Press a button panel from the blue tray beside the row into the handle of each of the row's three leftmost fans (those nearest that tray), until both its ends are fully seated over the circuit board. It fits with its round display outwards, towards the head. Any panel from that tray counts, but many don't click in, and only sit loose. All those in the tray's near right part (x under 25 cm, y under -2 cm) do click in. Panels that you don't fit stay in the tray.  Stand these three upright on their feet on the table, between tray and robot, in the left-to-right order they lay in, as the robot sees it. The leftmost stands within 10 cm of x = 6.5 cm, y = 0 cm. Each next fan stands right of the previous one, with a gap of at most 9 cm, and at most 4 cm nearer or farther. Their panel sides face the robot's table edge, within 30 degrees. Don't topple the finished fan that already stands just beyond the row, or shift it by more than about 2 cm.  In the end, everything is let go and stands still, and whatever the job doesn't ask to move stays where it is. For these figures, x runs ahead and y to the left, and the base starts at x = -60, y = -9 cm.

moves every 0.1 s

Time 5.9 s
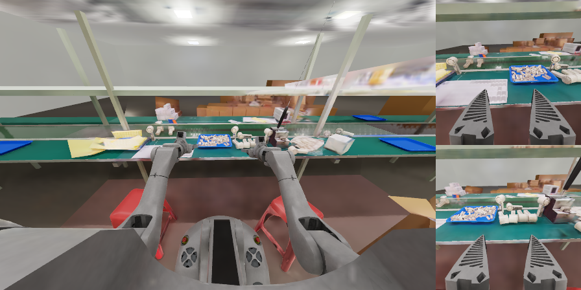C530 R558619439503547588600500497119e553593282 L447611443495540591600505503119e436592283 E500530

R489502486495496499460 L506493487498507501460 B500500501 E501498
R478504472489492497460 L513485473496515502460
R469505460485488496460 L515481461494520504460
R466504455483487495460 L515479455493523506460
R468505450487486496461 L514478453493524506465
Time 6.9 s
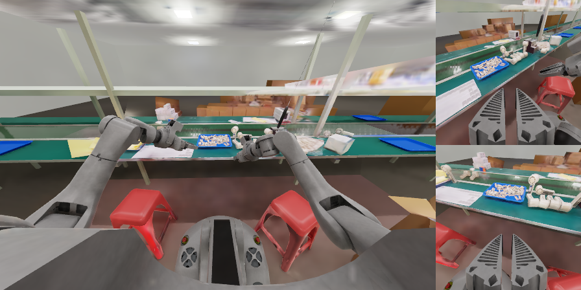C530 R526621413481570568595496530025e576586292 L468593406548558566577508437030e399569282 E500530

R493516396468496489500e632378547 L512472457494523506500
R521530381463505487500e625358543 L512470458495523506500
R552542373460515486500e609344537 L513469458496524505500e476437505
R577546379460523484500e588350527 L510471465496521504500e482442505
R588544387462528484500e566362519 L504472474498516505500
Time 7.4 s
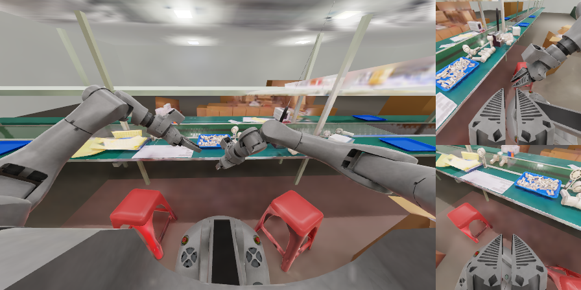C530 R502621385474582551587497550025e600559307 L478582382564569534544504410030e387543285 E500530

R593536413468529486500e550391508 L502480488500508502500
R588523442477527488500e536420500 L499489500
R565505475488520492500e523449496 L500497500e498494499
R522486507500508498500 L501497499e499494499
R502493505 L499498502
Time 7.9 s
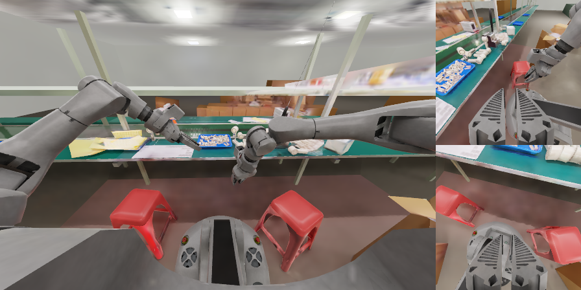C530 R524629367494594533596496528025e611535309 L479579380565569531540504408030e386538285 E500530

hold
hold
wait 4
B505500501
B510500501
B515500501
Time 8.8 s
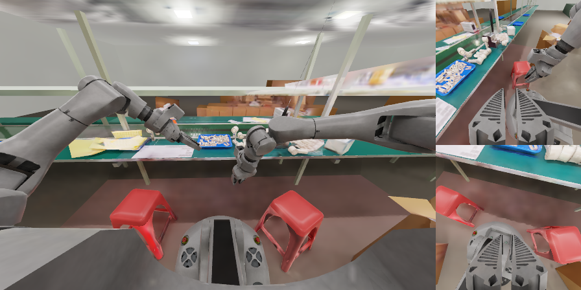C530 R524629368494594533596496528025e611534309 L479578381565569532540505408030e386538286 E500530

B518500501
B520500501
B521500501
B521501501
B522501501
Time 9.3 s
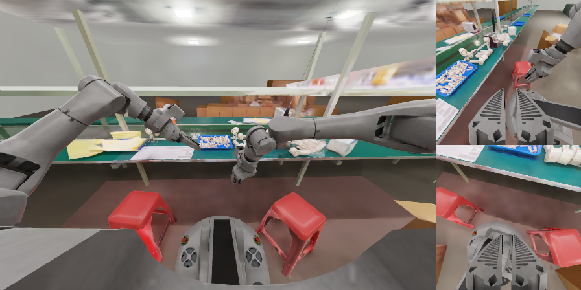C530 R523628365494594533596496528025e610534307 L477578379565569532540505408030e385537283 E500530

B522501501
B522501501
B521501500
B521501501
B521501501
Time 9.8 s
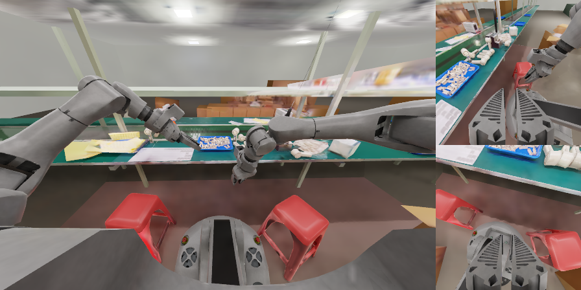C530 R526630368494594533596496529025e613536311 L480580381565569532541505409030e389539285 E500530

B521501501
B521501501
B522501501
B522501501
B522501501
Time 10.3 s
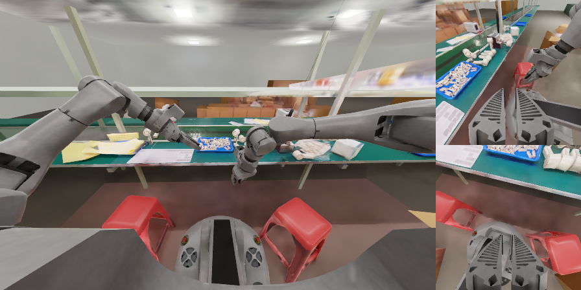C531 R524629364494594533596496528026e610535306 L478579378565569532540505408030e386538283 E500530

B522501501
B521501501
B521501501
B521501501
B521501501
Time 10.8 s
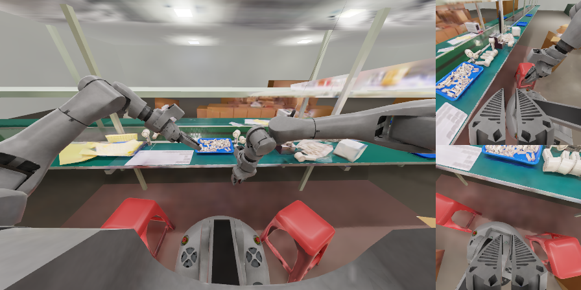C530 R523628368494594533596496528026e610533310 L478577382565569532540505409030e386536286 E500530

B521501501
B521502501
B522502501
B522502501
B522501501
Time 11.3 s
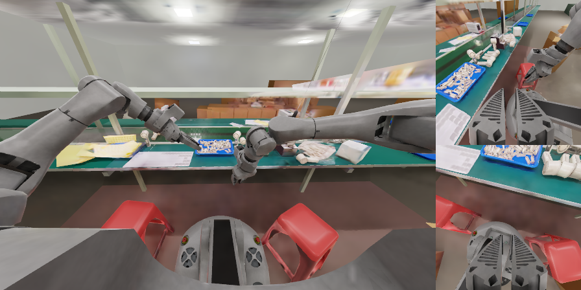C531 R525629367494594533596496529026e612535309 L479579380565569532540505409030e387538285 E500530

B522501501
B521501501
B521501501
B521501501
B521501501
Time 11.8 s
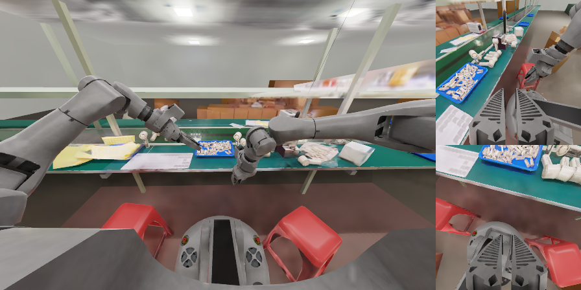C530 R525628370495594533596496527026e611533311 L479577384565569531539505408030e386536290 E500530

B521501501
B522502501
B522502501
B522502501
B522501501
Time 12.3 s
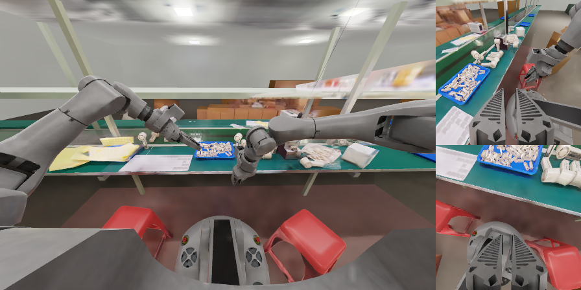C530 R523629368494594533596496528026e610535310 L477579381565569532540505408030e385538286 E500530

B521501501
B521501501
B521501501
B521501501
B521501501
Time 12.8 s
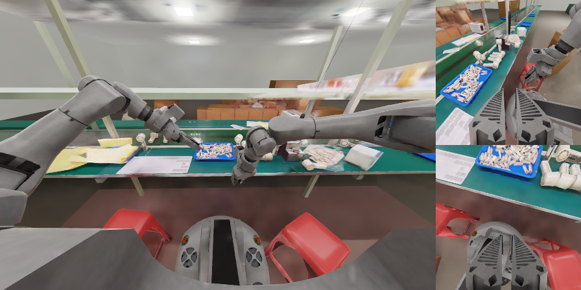C530 R526629369494594533596496529026e613534311 L481578382565569532540505409030e389537286 E500530

B521501501
B522502501
B522502501
B522502501
B522501501
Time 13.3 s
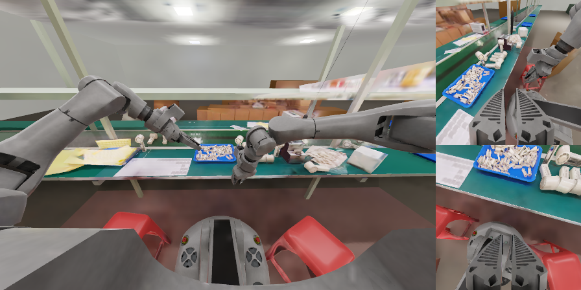C530 R523628367494594533596496529026e610534309 L477578380565569532540505409030e386537284 E500530

B521501501
B521501501
B521501501
B521501501
B521501501
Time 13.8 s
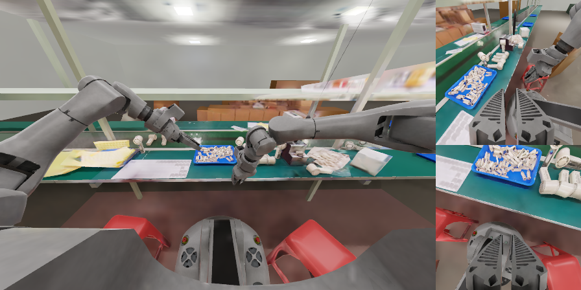C530 R524629368494594533596496527026e610534309 L479578382565569531539505408030e386537287 E500530

B522501501
B522502501
B522502501
B522502501
B521501501
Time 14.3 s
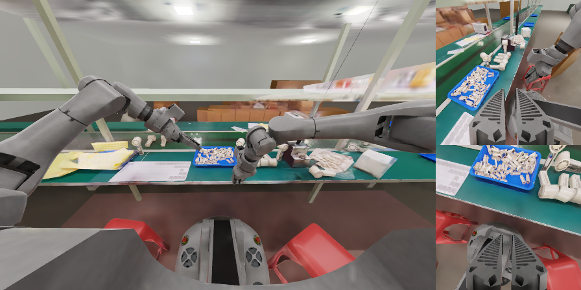C530 R524629369494594533596496528026e611534310 L479578383565569531539505408030e386537288 E500530

B521501500
B521501501
B521501501
B521501501
B522501501
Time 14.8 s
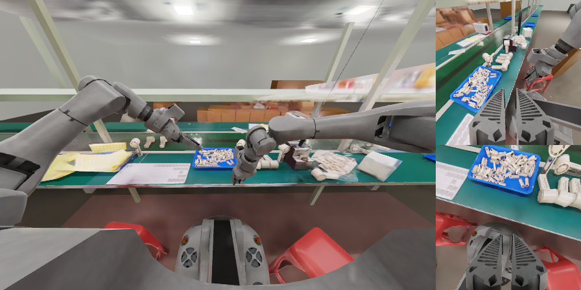C530 R523626365494594533596496528026e610531307 L478576379565569532540505408030e386535283 E500530

B522502501
B522502501
B522502501
B521501501
B521501501
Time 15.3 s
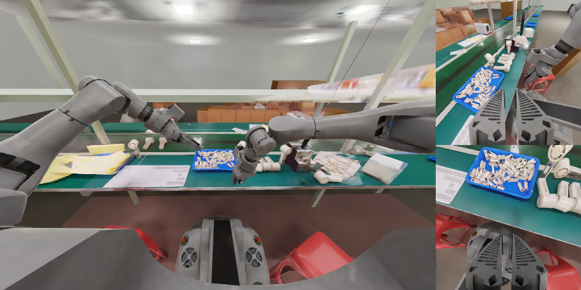C530 R523629369494594533596496528026e610534310 L478578382565569532540505408030e386537287 E500530

B521501501
B521501501
B521501501
B522501501
B522501501
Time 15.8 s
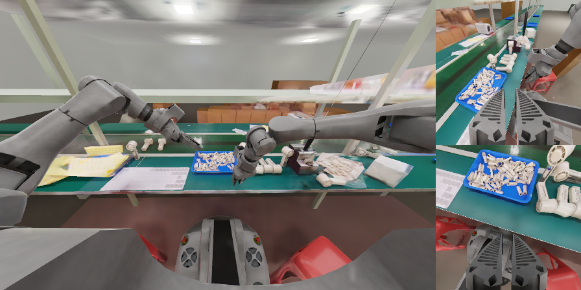C530 R523626368494594533596496529026e610531310 L478576381565569532540505409030e386535285 E500530

B522502501
B522502501
B521502501
B521501501
B521501501
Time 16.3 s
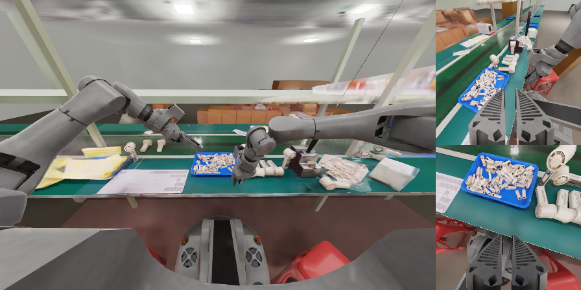C530 R524628368494594533596496527026e610533309 L479577382565569531539505408030e386536288 E500530

B521501501
B521501501
B521501501
B522501501
B522502501
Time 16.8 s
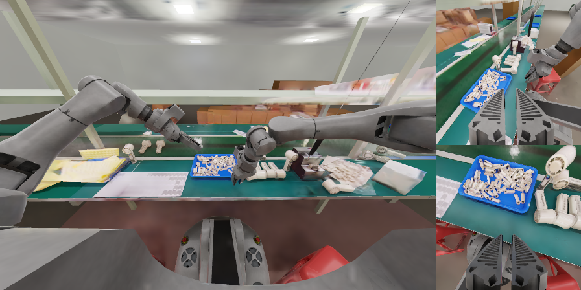C530 R525628367494594533596496528026e612533308 L480577380565569532540505408030e387536285 E500530

B522502501
B522502501
B521501501
B521501501
B521501501
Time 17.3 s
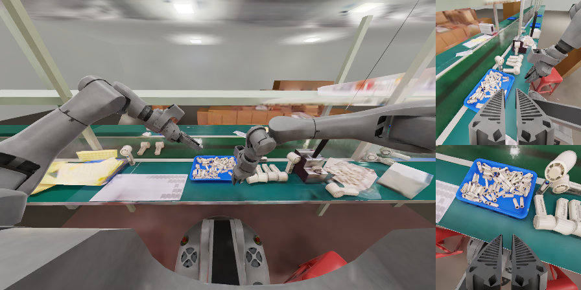C530 R524628368494594533596496527026e610534309 L478578381565569531539505408030e385537287 E500530

B521501501
B522501501
B522501501
B522501501
B521502501
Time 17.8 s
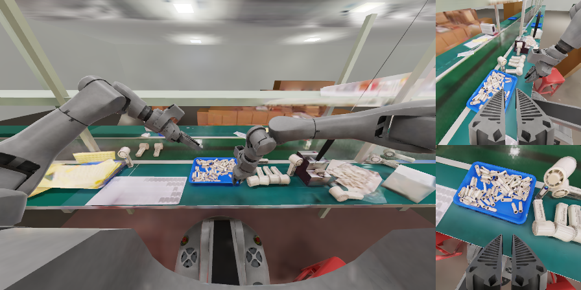C530 R522628368494594533596496528026e608534309 L476578381565569531539505408030e384537287 E500530

B521502501
B521502501
B521501501
B522501501
B522501501
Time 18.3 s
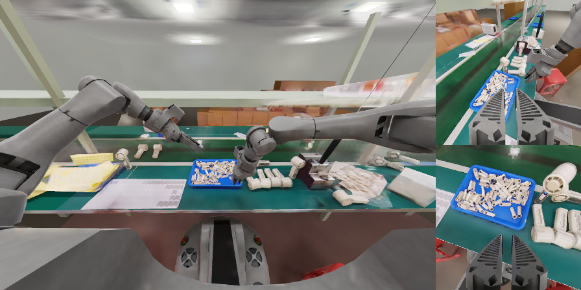C530 R524629369494594533596496528026e611534311 L479578382565569532540505408030e387537287 E500530

B522501501
B522501501
B521501501
B521501501
B521502501
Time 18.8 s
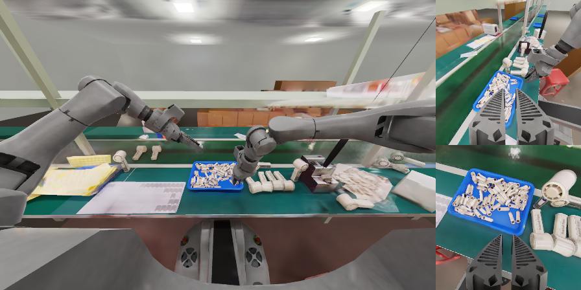C530 R524626368494594533596496528026e611532310 L479576382565569532540505408030e386535286 E500530

B516502501
B511502500
B507501500
hold
hold
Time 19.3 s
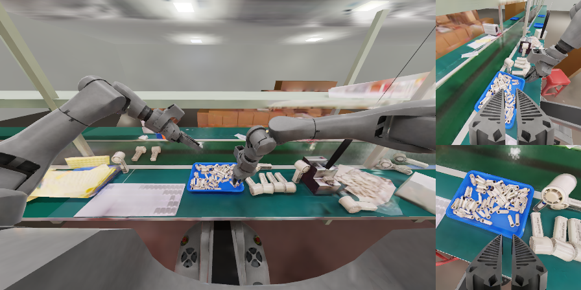C530 R523629369494594533596496528026e610534311 L478578382565569532540505408030e386537287 E500530

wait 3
R503505514502500501500
R506510528504501501500
R507510521503501500500
R505512517502500500500e498493503
R505514521503500501500e498492504
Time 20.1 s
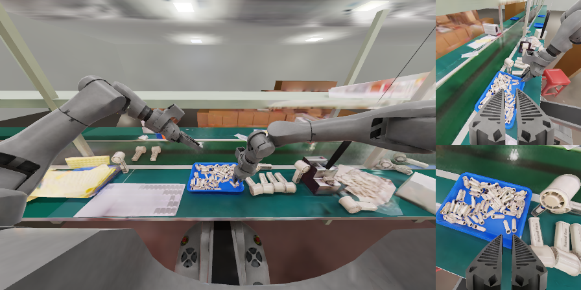C530 R525634376493593536596496527026e610535311 L478578382565569532540505408030e386537287 E500530

R504505529505501501500
R504505522503501501500
R503507515
R503509509
R502510506e497496503
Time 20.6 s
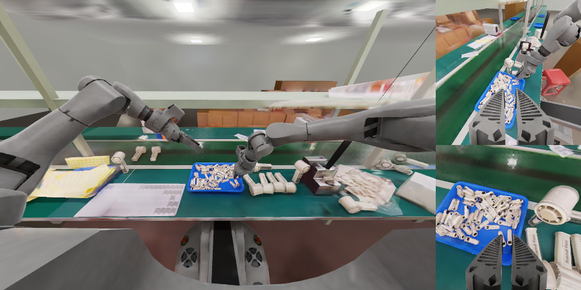C530 R527637387492591540597497526026e608534312 L478578382565569532540505408030e386537287 E500530

R502509504e497494503
R500502509502500500500
R501503508
R502505506
R502507505
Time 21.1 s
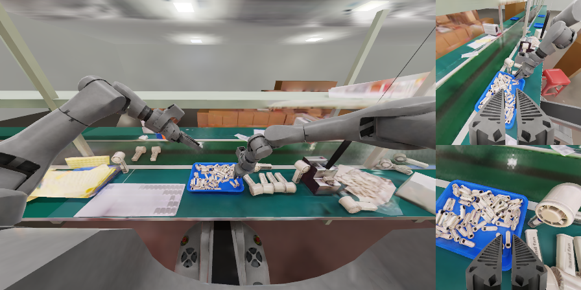C530 R527639389492591541597497526026e607533313 L478578382565569532540505408030e386537287 E500530

R501506503
R501503501e498495502
R501502500e499495502
R498497503
R499499501
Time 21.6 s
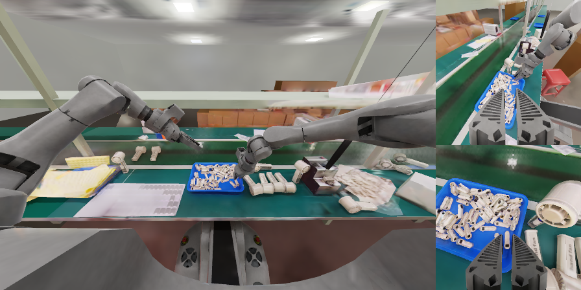C530 R528641390493591541596496526026e606533314 L478578382565569532540505408030e386537287 E500530

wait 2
R499502502
R498504504
R498504503
R498504503
R497505504
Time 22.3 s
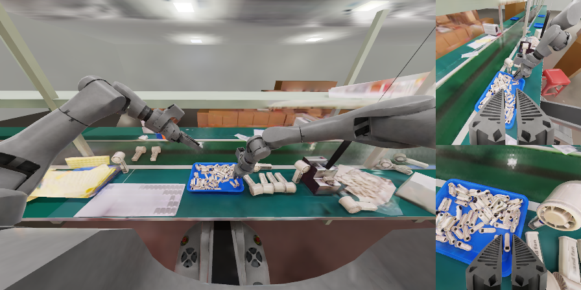C530 R527642391493591541597496526026e605533315 L478578382565569532540505408030e386537287 E500530

R497505503500499500500
R498505503
R499505504
R499505503
R499506501
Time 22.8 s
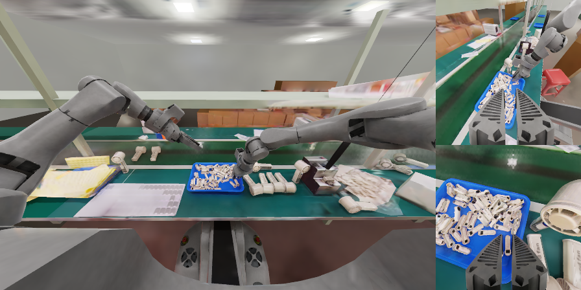C530 R526644393492591541597497526026e603534316 L478578382565569532540505408030e386537287 E500530

R500507500
R500507500e498499501
R500506501
R500502502
R501502501
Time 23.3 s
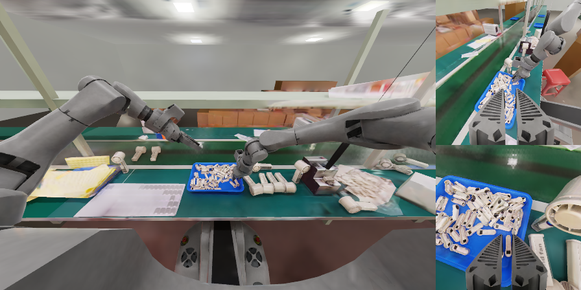C530 R526646393492591541596497526026e602535316 L478578382565569532540505408030e386537287 E500530

R501504501
R501505500
R502505500
R502505500
R502506500
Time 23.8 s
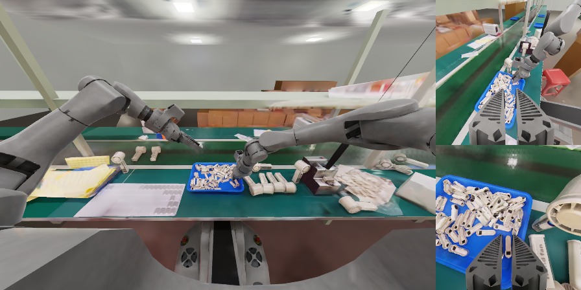C530 R526647393492591541597497526026e602535316 L478578382565569532540505408030e386537287 E500530

R501506499
R500500500
R500500500500500500500
hold
hold
R501501499500500500474
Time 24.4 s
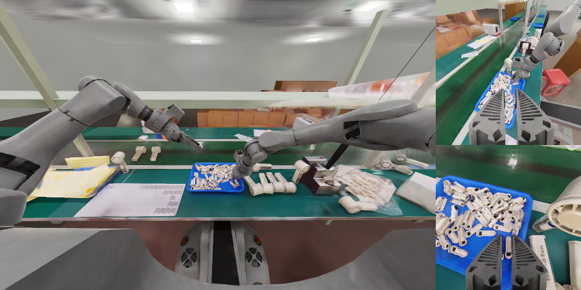C530 R526648394492591541597497526019e602535316 L478578382565569532540505408030e386537287 E500530

R501501499500500500474
R500501500500500500488
R500501500500500500488
R500501500500500500488
R501490498 L501502499509502501500
R501480497 L502503497518504501500
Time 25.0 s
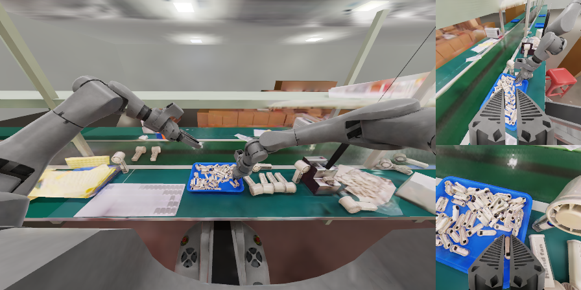C530 R526646393492591541597497526013e603535315 L478575384565566539539515409030e385539282 E500530

R495467497497499508490 L506514489522506502500
R487459499494499516490 L507520487525507502500e488519443
R483455501491499525490 L507524485526507503500e492521441
R478454502489499531490 L507526484526507503500
R480454502488499533490 L511526482525507502500
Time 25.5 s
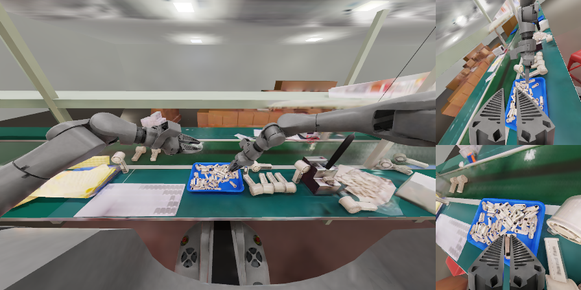C530 R515624392453584527588540526013e610531311 L479577382567543561528561426030e381551257 E500530

R478455501488499533490e502516496 L510521484525507501500
R479459499488499532490e493523502 L510517485528507500500
R480465495487498532490 L507514488531507500500
R477464496486497533490 L509514486534508501500
R474461497486497533490 L509511488538509501500
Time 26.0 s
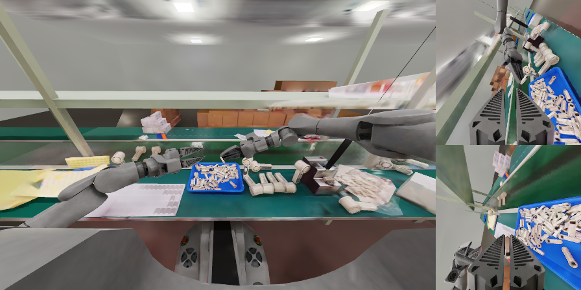C530 R502597393411544510545588514013e605540313 L484582376574506567517594472030e387566242 E500530

R472464492488497529490 L509508490533508500500
R470467488490498525490 L507503495528506500500
R475477483494498513490 L507499499520504500500
R480485480497499504490 L507498501513503499500
R491489489 L509497506507501499500
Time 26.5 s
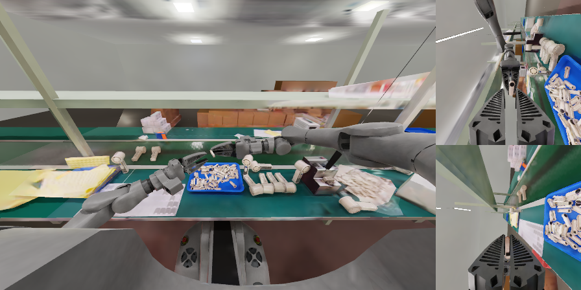C530 R491585386402518503518598504013e599548314 L488585373580483557515598509030e394577247 E500530

R499494498 L512496509
R500496502 L507497507
R500496502 L501499505
R500496502 L500501502
R500496502 L500502502
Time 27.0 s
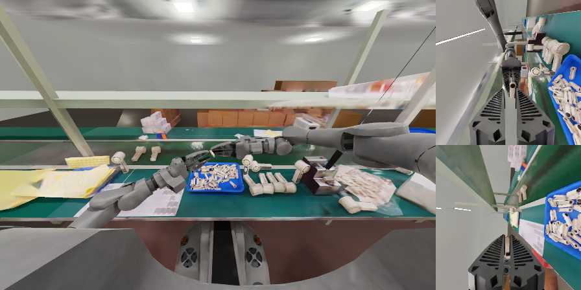C530 R491584385402518503518598504013e600548314 L490583375580481557516598510030e396579249 E500530

R500497502 L500502502
R500498501
hold
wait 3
L501500502502501501500
L503500504503501501500
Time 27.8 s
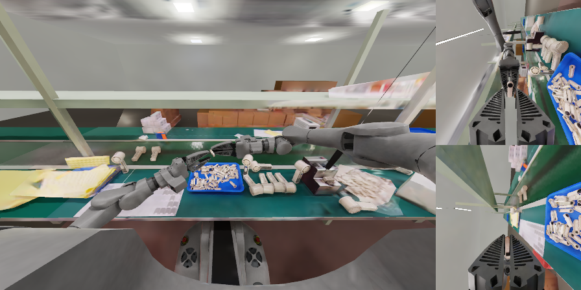C530 R491584386402518504518598504013e600548314 L491584376580482557515598511030e396579250 E500530

L502498502
L503499501501502500500
L504500502502502500500
L503498502
L503498502502501500500
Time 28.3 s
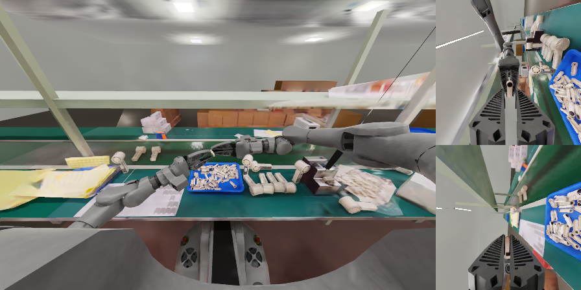C530 R491584386402518504518598504013e600548314 L492584378581481555514598514030e397579254 E500530

L504499502502502500500
L503499501
L503498501
L505498500
L505498501
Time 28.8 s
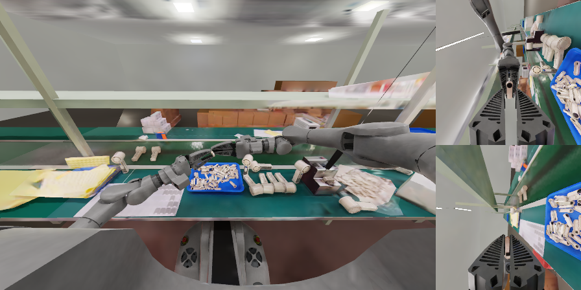C530 R491584386402518504518598504013e600548314 L493584379582480554514598515030e397580256 E500530

L504499501
L502499501500500500470
L500499500500500500470
L500499500500500500485
L499500500500500500485
L499500500500500500485
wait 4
R499500500500500500522
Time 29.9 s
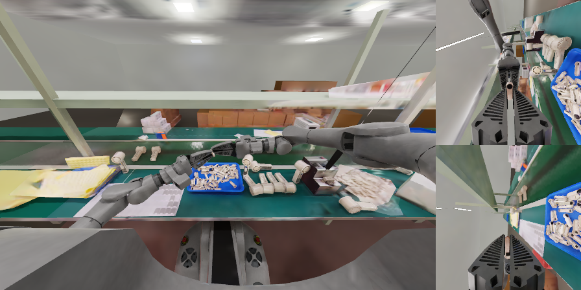C530 R491584386402518504518598504014e600548314 L494584379582480554514598515016e398580257 E500530

R499500500500500500522
R500500500500500500517
hold
hold
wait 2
R510499499
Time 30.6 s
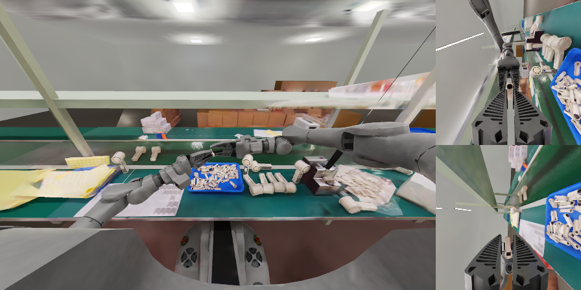C530 R491583386402517504517598504032e601547313 L494584379582480554514598515016e398580257 E500530

R521498499
R527502499510499495522
R526505500519498491522
R523502503529497488511
R522505504534496486500
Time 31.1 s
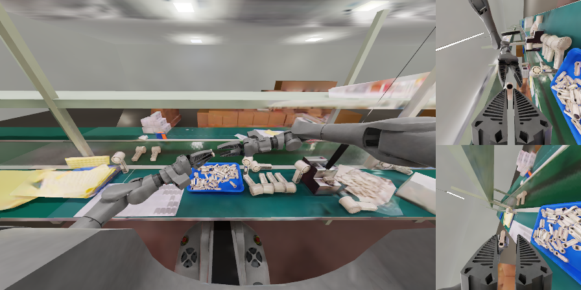C530 R502585384405529506530589535052e610542308 L494584379582480554514598515016e397579257 E500530

R521504505535495486500 L500500501492501500490
R520505505534494485500 L499501502483502499490
R518505505533493485500e518497480 L499503502477503500490
R518505504532492485500e516499481 L498506503473503501490
R519515500530490484500 L497506504472502501490
